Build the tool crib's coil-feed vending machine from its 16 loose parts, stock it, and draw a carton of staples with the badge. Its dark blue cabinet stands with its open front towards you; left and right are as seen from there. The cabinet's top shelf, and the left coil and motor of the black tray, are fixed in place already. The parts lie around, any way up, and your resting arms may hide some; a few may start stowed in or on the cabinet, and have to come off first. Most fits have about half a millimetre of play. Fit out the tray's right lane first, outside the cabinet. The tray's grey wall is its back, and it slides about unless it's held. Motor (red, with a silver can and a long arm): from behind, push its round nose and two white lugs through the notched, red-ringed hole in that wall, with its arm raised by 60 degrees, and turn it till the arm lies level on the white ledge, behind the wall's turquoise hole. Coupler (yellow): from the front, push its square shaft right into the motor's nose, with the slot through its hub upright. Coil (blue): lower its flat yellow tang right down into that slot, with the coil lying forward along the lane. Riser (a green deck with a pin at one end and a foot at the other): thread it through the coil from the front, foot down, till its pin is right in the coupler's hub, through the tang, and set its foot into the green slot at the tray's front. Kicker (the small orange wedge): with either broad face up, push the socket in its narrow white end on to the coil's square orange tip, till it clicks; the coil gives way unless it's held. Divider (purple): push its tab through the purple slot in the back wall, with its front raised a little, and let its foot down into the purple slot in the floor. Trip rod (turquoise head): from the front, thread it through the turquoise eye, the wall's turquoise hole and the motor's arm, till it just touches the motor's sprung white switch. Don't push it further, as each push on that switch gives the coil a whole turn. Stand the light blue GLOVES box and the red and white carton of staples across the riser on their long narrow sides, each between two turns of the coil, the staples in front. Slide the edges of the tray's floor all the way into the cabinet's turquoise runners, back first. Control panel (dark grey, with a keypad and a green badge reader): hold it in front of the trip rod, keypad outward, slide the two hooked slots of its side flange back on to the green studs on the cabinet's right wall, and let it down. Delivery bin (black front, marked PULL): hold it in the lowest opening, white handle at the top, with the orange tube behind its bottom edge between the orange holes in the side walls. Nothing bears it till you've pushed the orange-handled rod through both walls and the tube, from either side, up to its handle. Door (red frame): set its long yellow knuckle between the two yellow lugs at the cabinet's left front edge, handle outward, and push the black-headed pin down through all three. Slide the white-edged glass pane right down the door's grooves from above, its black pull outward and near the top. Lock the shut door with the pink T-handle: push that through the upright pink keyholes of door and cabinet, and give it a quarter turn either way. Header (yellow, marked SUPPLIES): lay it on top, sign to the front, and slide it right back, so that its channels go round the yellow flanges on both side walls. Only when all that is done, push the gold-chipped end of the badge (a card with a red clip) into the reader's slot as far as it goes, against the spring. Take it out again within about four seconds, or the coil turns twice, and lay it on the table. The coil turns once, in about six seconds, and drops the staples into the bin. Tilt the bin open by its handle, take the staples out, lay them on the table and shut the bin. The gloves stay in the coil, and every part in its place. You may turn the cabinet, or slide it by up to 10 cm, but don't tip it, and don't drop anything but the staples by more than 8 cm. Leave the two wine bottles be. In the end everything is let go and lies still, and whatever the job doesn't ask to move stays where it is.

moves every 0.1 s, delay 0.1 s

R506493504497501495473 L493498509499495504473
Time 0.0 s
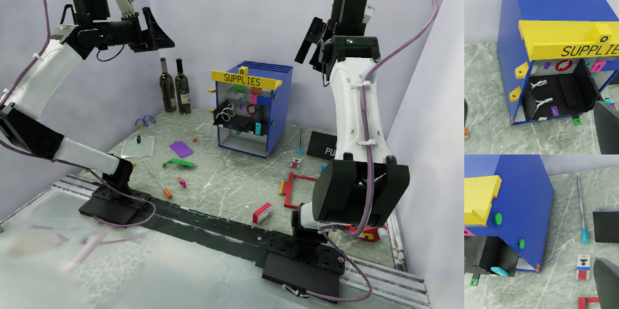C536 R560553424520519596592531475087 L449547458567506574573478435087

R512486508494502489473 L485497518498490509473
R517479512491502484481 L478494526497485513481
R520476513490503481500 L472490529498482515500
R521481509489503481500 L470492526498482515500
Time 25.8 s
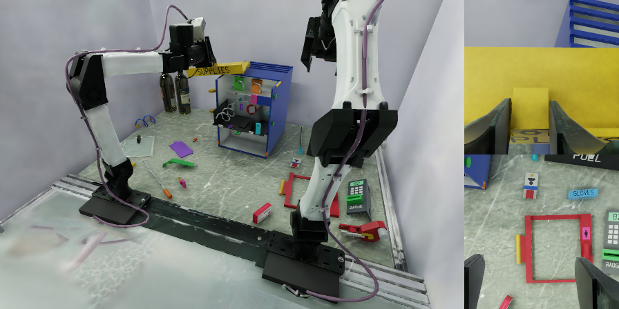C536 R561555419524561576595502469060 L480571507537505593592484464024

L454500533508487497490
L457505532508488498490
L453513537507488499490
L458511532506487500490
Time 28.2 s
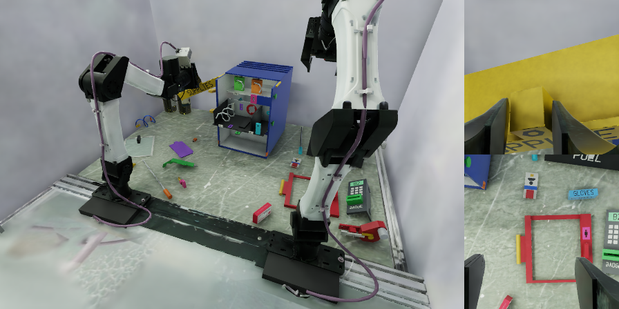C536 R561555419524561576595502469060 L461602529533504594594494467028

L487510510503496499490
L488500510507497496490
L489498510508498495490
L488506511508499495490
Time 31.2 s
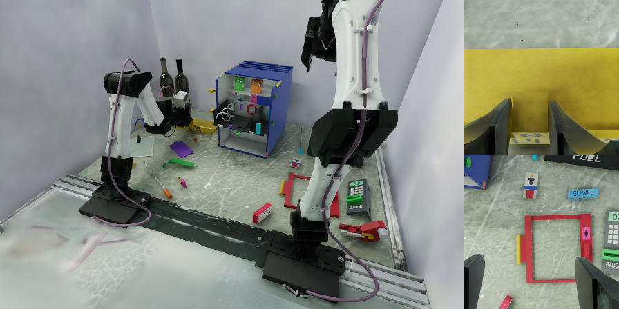C536 R561555419524561576595502469060 L449645529539514591592504460024

L494504503497495498490
L494507502497496499490
L494510502497496500490
L496509502497497500490
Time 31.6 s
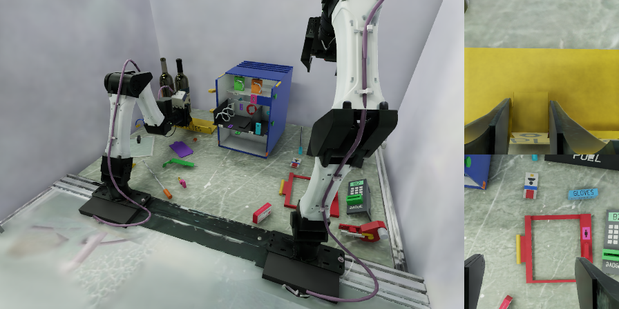C536 R561555419524561576595502469060 L448645529537514592593501463024

L496512502497497501490
L496515501496497501490
L496515500496498501490
L500500500500500500490
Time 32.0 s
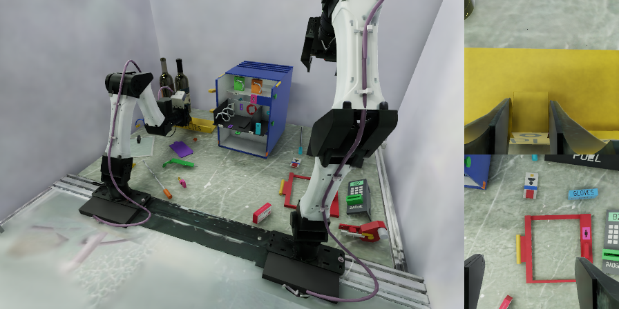C536 R561555419524561576595502469060 L447645530534512593594500465024

L500500500
hold
hold
L500501500500500500516
L500501500500500500516
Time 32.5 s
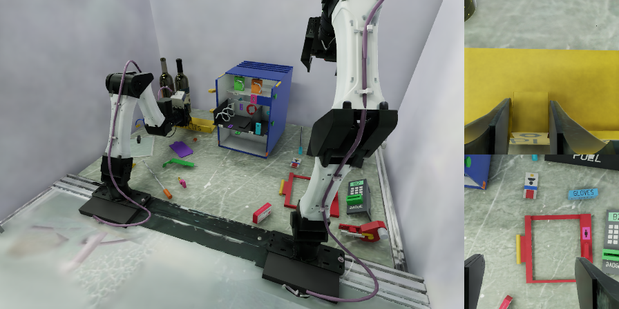C536 R561555419524561576595502469060 L447645530534512593594500466024

L500501500500500500515
L504493500502502500500
L507486500505503500500
L507486500505503500500
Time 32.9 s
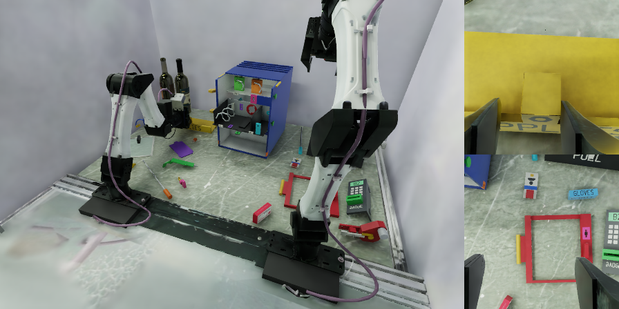C536 R561555419524561576595502469060 L445649530531516594595498469039

L507486500505503500500
L506486500505503500500
L505486501505502500500
L504487501504502500500
L503488501504502500500
L502489501503501500500
L502492501
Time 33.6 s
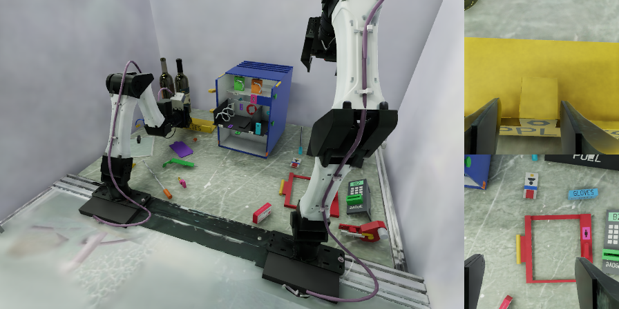C536 R561555419524561576595502469060 L446647530532515594595499468039

L501496500
hold
hold
hold
